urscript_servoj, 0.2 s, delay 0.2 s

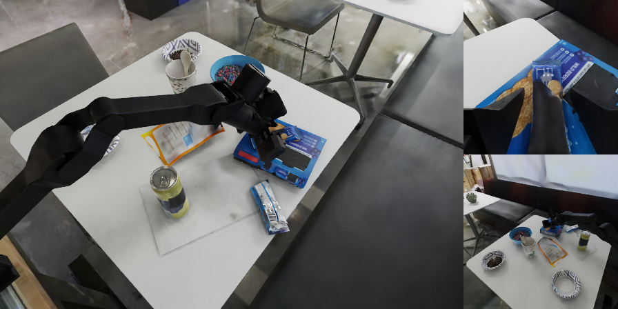R joints -17 152 131 -22 13 14, 635 -231 61, 61 -41 -67, -58 -81 -3, 60. Camera 234 -407 566, 44 37 -82, 64 -77 0
servoj([-0.2925, 2.6571, 2.2877, -0.3903, 0.2212, 0.2503])
rq_move(76)

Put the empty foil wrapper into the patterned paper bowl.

servoj([-0.2921, 2.6588, 2.2979, -0.4063, 0.2215, 0.2507])
rq_move(88)
